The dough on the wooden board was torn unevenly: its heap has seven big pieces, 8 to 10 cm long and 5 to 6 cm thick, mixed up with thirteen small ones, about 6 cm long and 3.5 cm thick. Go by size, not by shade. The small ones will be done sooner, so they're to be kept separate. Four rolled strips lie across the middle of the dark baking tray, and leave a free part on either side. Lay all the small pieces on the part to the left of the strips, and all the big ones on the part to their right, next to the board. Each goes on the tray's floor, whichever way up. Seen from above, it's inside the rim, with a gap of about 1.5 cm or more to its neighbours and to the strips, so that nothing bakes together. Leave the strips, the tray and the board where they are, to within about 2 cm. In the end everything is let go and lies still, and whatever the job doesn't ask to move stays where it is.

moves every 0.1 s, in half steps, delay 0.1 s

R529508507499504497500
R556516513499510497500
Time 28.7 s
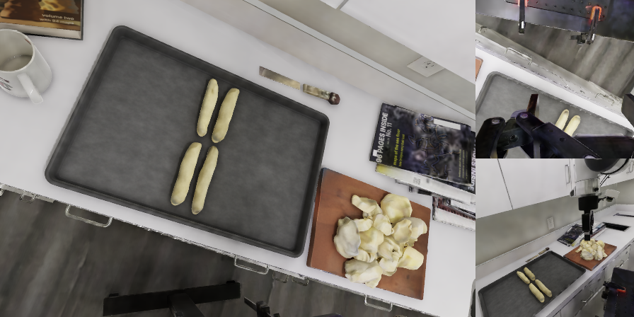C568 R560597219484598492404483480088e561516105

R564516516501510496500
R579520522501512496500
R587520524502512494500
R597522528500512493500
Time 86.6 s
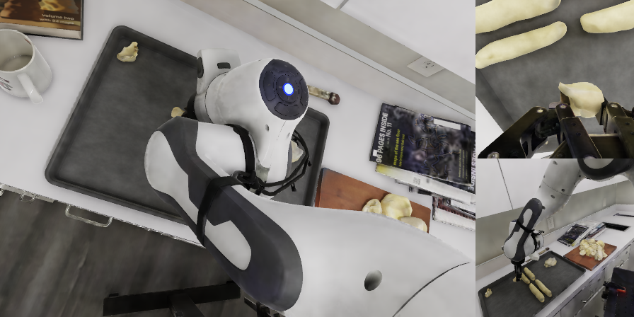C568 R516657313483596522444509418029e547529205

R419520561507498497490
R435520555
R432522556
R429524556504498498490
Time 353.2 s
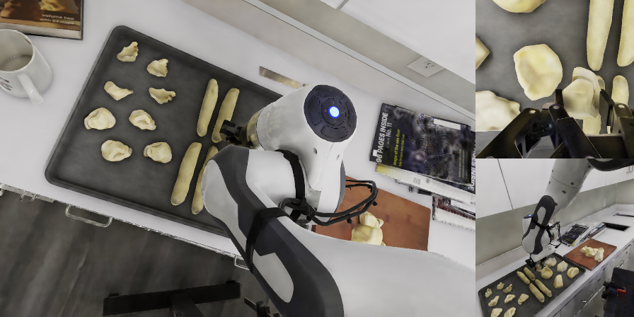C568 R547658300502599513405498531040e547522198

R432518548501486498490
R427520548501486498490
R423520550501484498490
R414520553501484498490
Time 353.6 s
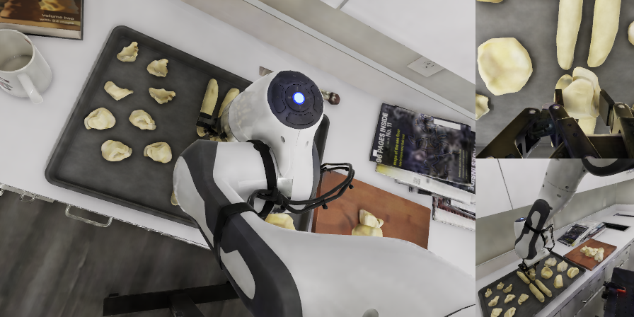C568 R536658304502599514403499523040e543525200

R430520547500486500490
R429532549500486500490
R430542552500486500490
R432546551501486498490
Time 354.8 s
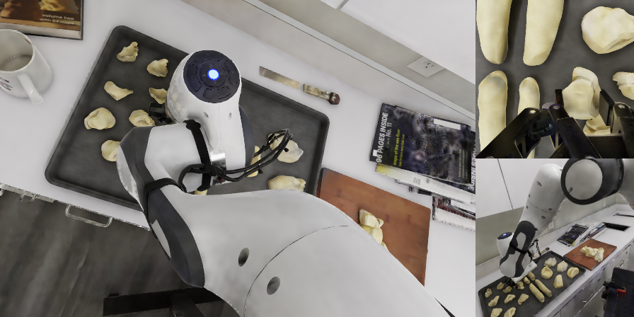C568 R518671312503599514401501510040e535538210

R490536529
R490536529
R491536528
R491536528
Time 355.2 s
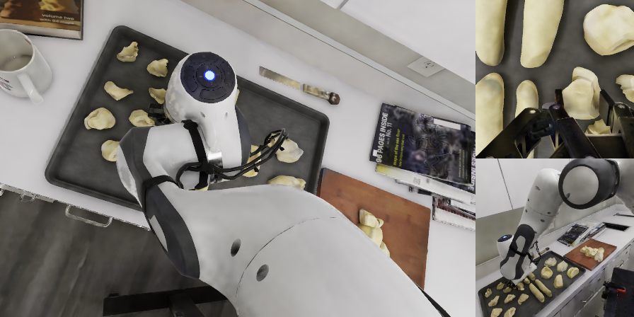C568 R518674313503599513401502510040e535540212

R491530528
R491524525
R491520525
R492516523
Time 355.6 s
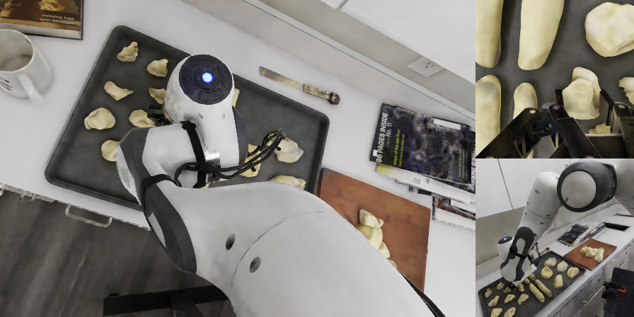C568 R518676313503599513401502510040e535541213

R492516523505500503515
R492516523505500503515
R492516519502500504515
R496514514501500503508
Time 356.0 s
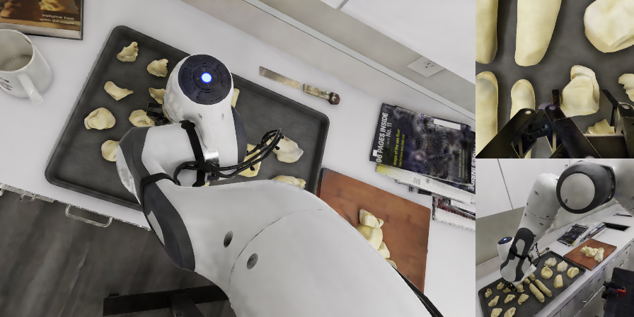C568 R517677315502599515400501510055e534542213

R497508508
R499502504
hold
R498496499
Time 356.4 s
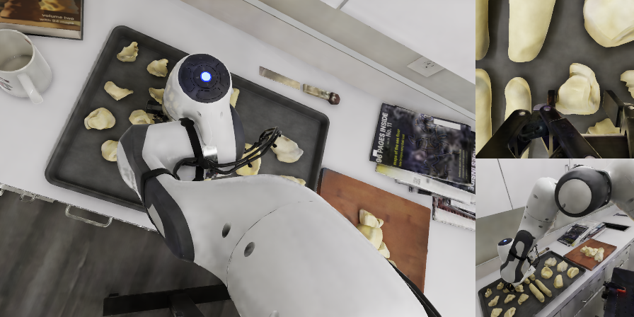C568 R517678317502599515401500510055e535544215

R498498496
R499498494
R501498496
R501498496
R501498496
R501498496
R501498496
R501498496
R501498496
R501498496
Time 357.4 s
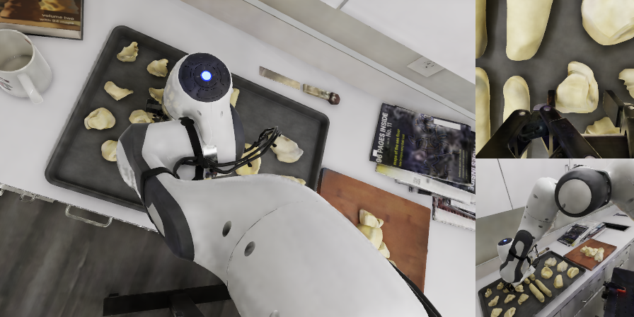C568 R517678317501599515400500510055e535544215

R501498496
R501498496
R501498496
R501498496
R501498496
R501498496
R501498496
R501498496
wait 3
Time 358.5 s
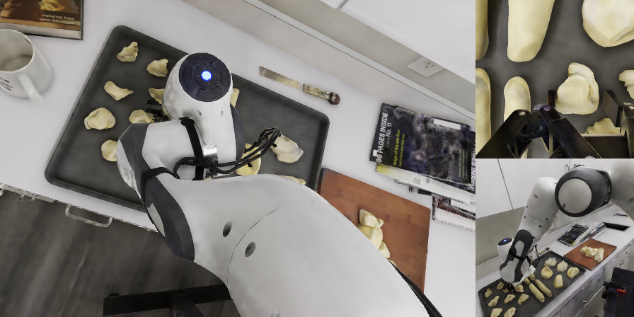C568 R517678316501599515400500510055e535544215

hold
hold
hold
hold
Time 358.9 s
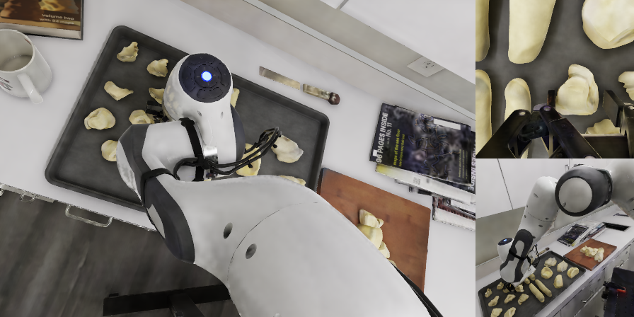C568 R517678316501599515400500510055e535543214

hold
R500486500
R501470498
R504442491
R509418482
R533418469500498500500
R557426458
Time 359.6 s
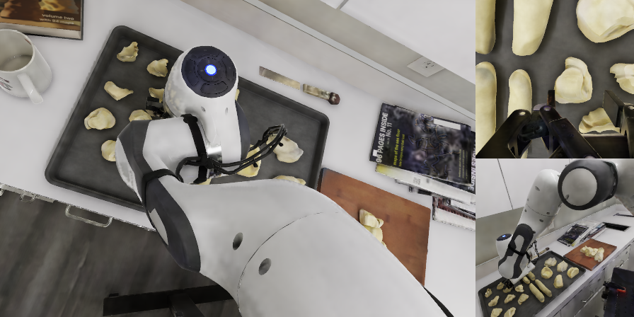C568 R517669315501599515400499510055e536538211

R575440452
R563464460
R567478461500498500509
R572486461503496499509
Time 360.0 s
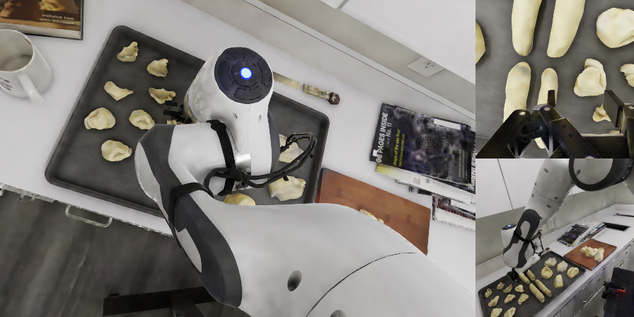C568 R526661309501599514400500509057e540530205

R582490461504496501507
R569490472504496501500
R572490471506496502500
R574488472506496502500
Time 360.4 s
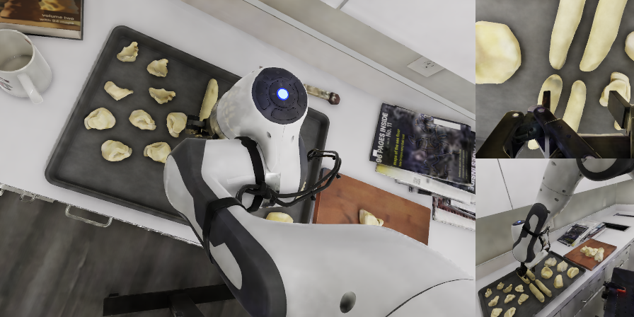C568 R537661303501599514400500507064e545526202

R582488468506496502500
R564488476506498502500
R567488475506498502500
R567486475509496501500
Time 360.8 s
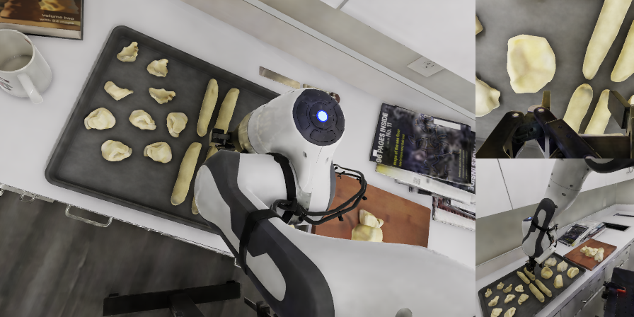C568 R549660298501599514400500506064e549522198

R575486471509496501500
R560488478506496502500
R566488477506496502500
R569486476506496502500
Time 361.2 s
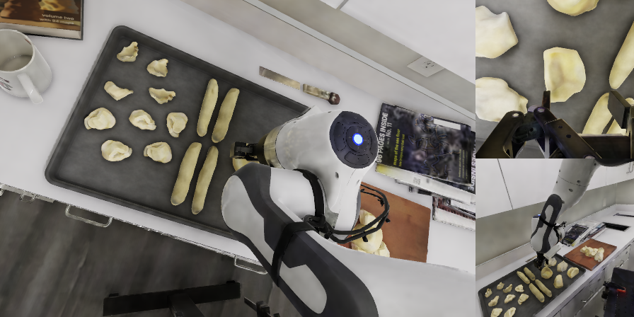C568 R559659292501599514400500505064e554520195

R577486474509496501500
R564488480507496500500
R567486479507496500500
R569486479507496500500
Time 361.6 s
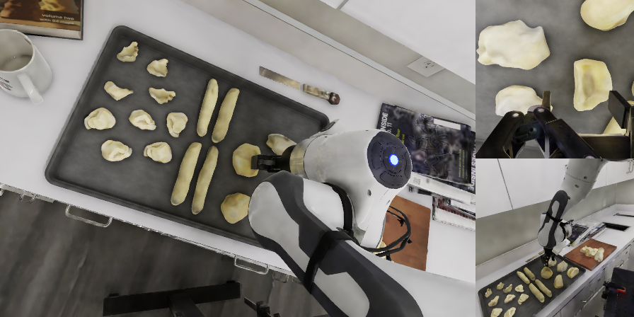C568 R570658287500599515400500503064e558517192

R579486476509496501500
R564486483507498500500
R570486482508496498500
R571486480508496498500
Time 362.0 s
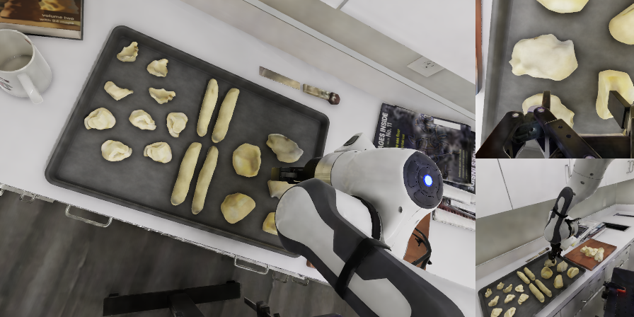C568 R581657282499599516400499502064e562516189

R580486477508496498500
R567486482508498498500
R572486483508498498500
R574486482508496498500
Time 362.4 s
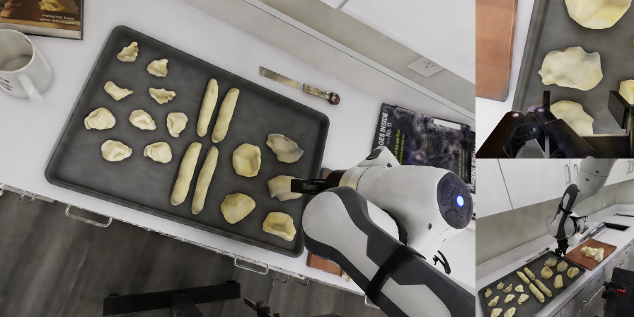C568 R591656277499599516400499500064e565515186

R584486479508496498500
R570486484507496497500
R574486482507496497500
R575486481507496497500
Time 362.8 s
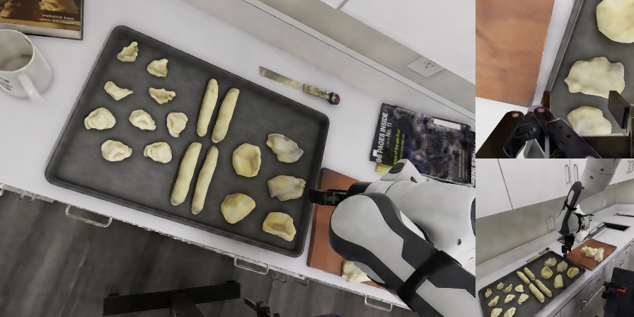C568 R602655272499598518400499499064e568514183

R583486476506496499500
R570486482
R571486480
R574486479503496499500
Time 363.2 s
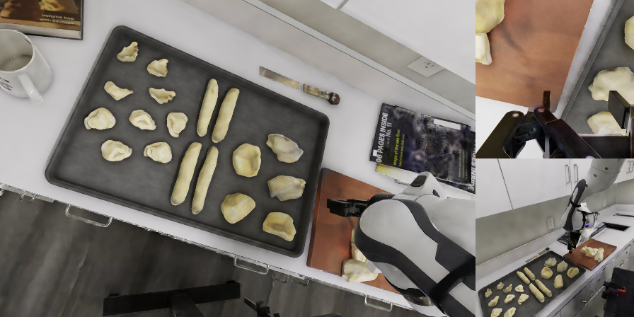C568 R613655267499598519400499497064e571513181

R583484476
R572486483
R579484483504498501500
R583484483504496501500
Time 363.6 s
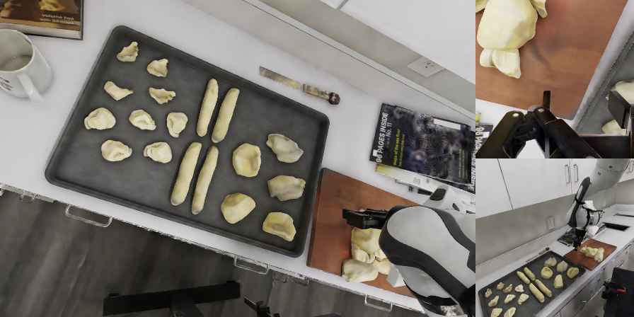C568 R623654261498598520400499496064e574513179

R588484484
R583486488
R575488492
R564490497503498499500
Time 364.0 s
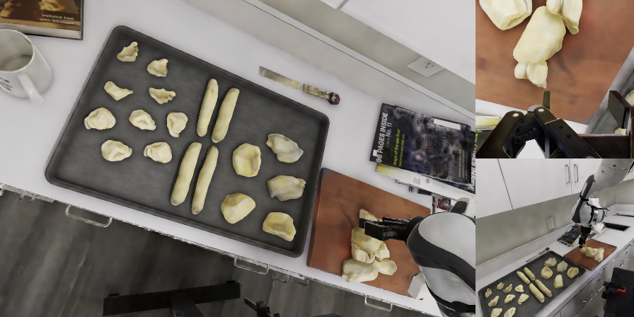C568 R632652256498598520400499495064e576513177

R558492500
R553494504
R550496504
R546498507501498498500
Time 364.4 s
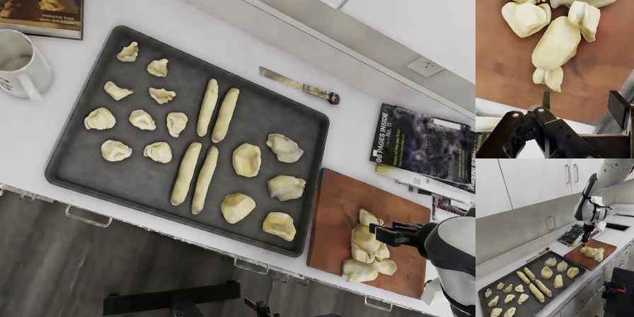C568 R637651254498598521400499494064e578513176

R543500507
R543500507
R543502507
R542502509
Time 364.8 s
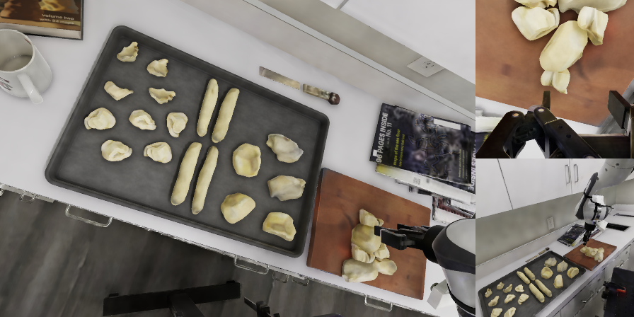C568 R640651253498598521400499493064e578513176

R538502511
R533504512
R530504513
R529506514
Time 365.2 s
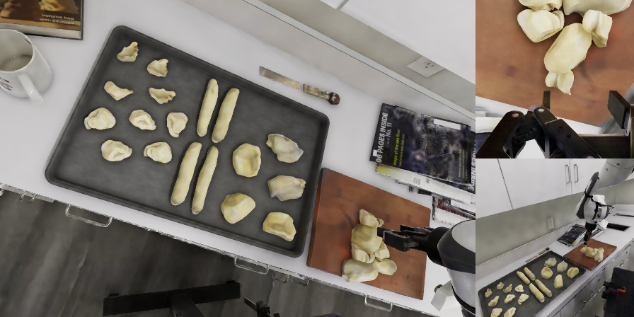C568 R641650252498598521400499493064e579513176

R529506514
R526506512
R518506509
R508504506
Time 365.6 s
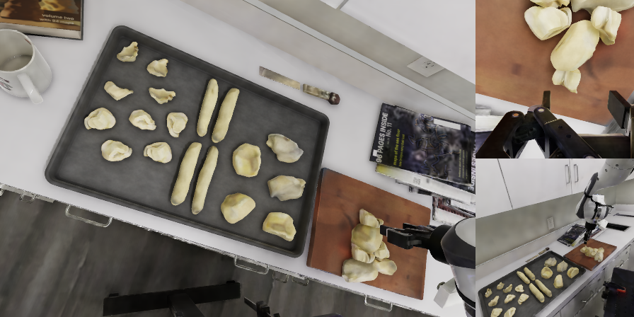C568 R644651254498598522400500493064e580514177

hold
hold
R497496498
R497496498
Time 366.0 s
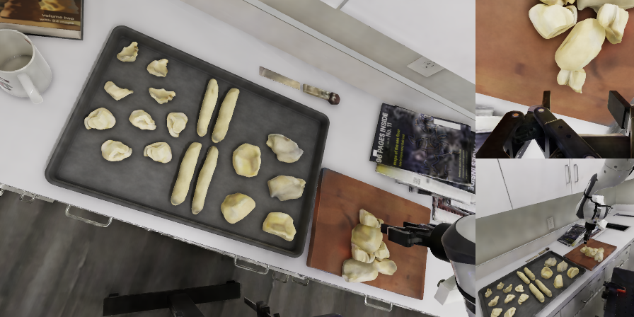C568 R645651254498598521400500493064e581515178

R497496498
R497496498
R497496498
R497496498
R497496498
R497496498
R497496498
R497496498
R497498498
R497500498
R497502498
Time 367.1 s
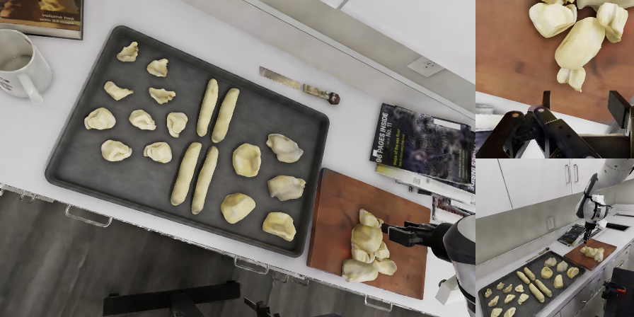C568 R645651254498598522400500493064e581515177

R498502496
R497502498
hold
hold
hold
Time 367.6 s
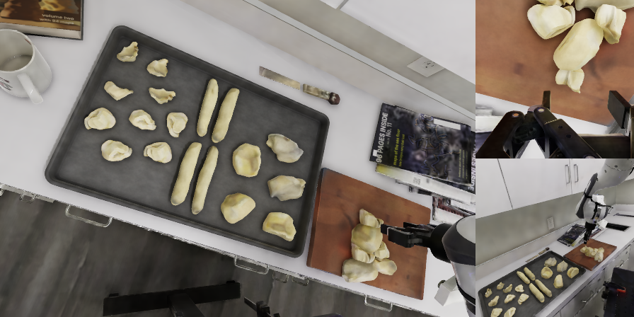C568 R644651254498598521400499493064e581514177

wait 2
R499514504502508494500
R498530511503518488500
R498556518503522488500
R498580525502522489500
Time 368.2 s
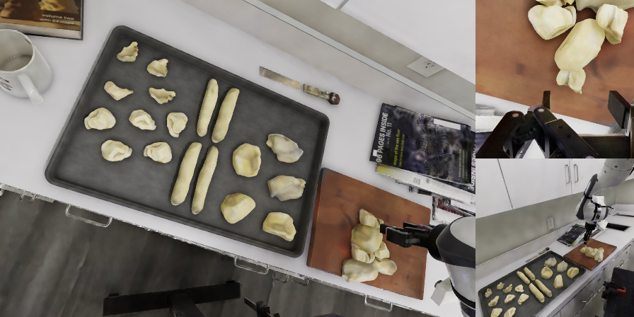C568 R644653254502597522400503497064e581515179

R503592528502516494500
R512596529501512496500
R516584527501510498500
R521572530503510499500
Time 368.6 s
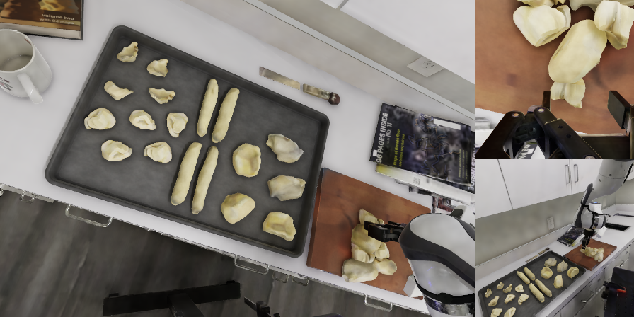C568 R642664256506598521400506500064e584519184

R523554530503508499500
R523544527503508499500
R523532523503506499500
R520522521504506501500
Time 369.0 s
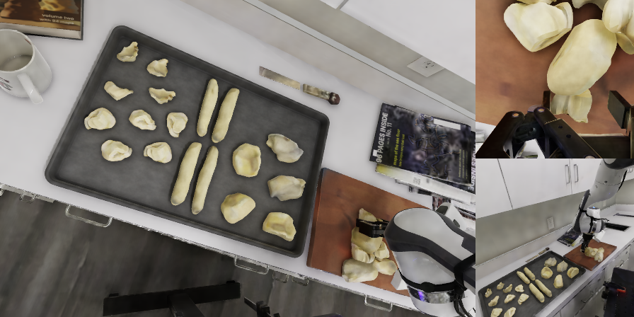C568 R642670257506598521400506501064e586523188

R518516519504506501500
R518514517504506501500
R516514516504506498500
R516514516503506499500
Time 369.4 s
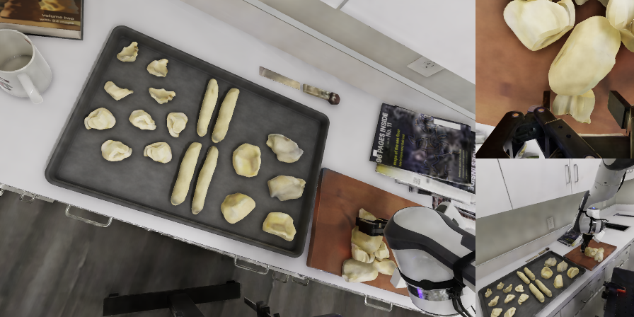C568 R643670258506597522400506502064e587524189

R513516513503504499460
R511512509503502499460
R507508504501500498460
R504502501500500500460
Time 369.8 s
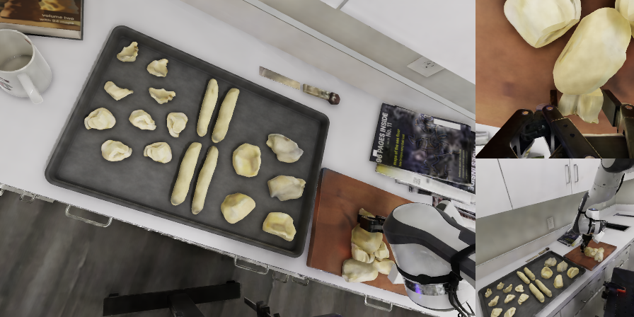C568 R644672260507597523400506505041e588525190

R501498498500498500460
R499500497500498500462
R499500497500498500462
R498500496500500500462
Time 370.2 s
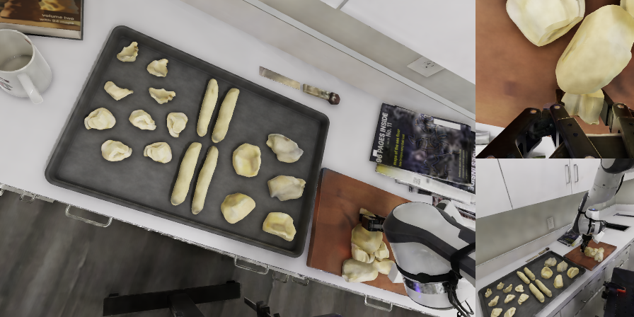C568 R645672260507597523400506504039e589525190

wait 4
R496486495
R496474492
R494444484
R491418477
R486388467
